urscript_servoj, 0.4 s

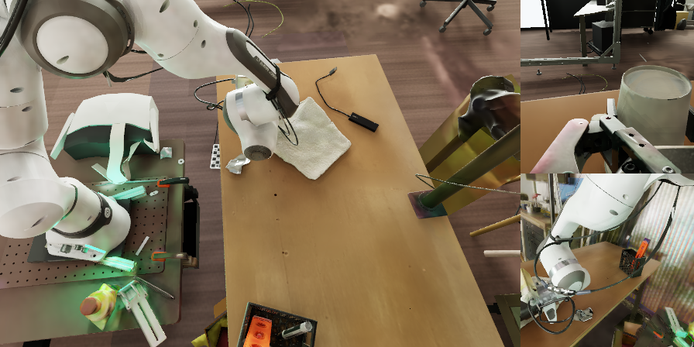R joints 32 29 -8 -125 118 113 26, 501 428 58, 16 96 -22, 99 -17 0, 59. Camera 432 -267 724, 3 47 -88, 100 -6 0
servoj([0.5525, 0.5130, -0.1328, -2.1854, 2.0557, 1.9763, 0.4529])
rq_move(84)

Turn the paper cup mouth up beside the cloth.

servoj([0.5652, 0.3840, -0.1376, -2.2265, 2.0129, 2.0350, 0.5359])
rq_move(83)
